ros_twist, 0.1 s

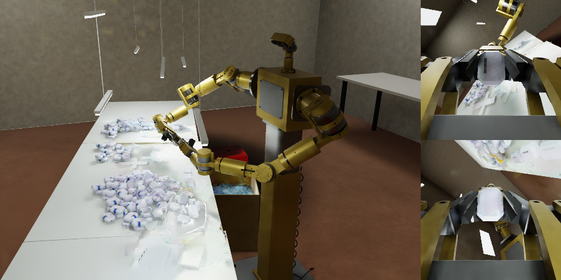R 471 -191 163, -3 100 -7, -76 -6 -64, 42. L 453 -190 183, 3 -100 7, -76 -7 -65, 42. Camera 939 1613 851, -32 -88 -34, -94 34 0

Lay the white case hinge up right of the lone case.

right_twist: {linear: {x: -0.010, y: 0.002, z: 0.001}, angular: {x: 0.00, y: 0.00, z: 0.00}}
right_gripper: {position: 0.057}
left_twist: {linear: {x: -0.008, y: 0.000, z: -0.005}, angular: {x: 0.00, y: 0.00, z: 0.00}}
left_gripper: {position: 0.000}
